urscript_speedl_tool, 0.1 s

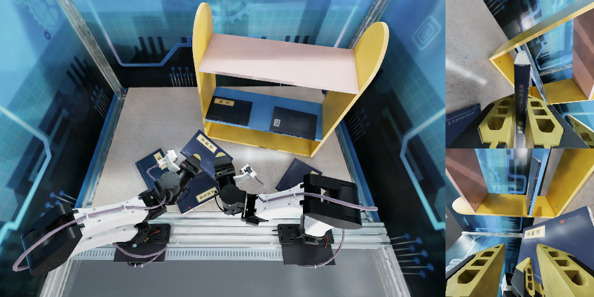R -10 657 339, -20 3 98, 8 100 -2, 44. L -103 692 362, 42 19 89, 47 -88 -3, 10. Camera 849, 0 86 50, 100 1 0

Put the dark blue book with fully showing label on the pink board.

speedl(in_tool([0.004, 0.007, -0.003, -0.02, -0.01, -0.05]), a=5) # right
rq_move(132) # right
speedl(in_tool([0.034, 0.055, 0.034, 0.02, 0.73, -0.84]), a=5) # left
rq_move(255) # left
